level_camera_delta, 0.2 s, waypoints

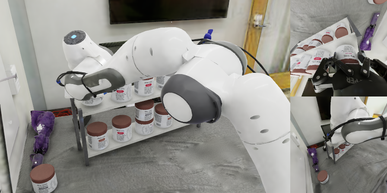R -225 511 943, -3 87 50, -100 -1 -4, 84. Camera 843, 0 48 88, 100 0 0

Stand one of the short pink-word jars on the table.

R516480487500502499460
